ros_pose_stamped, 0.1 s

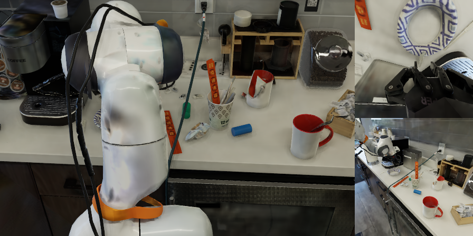R 678 244 88, 36 23 -91, -54 84 0, 45. Camera -465 -130 901, 78 10 -62, 11 -99 -2
pose: {position: {x: 0.6777, y: 0.2444, z: 0.0883}, orientation: {x: -0.276, y: 0.937, z: 0.059, w: 0.209}}
gripper: {position: 0.0446}

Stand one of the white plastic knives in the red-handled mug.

pose: {position: {x: 0.6836, y: 0.2489, z: 0.0922}, orientation: {x: -0.281, y: 0.933, z: 0.064, w: 0.215}}
gripper: {position: 0.0443}
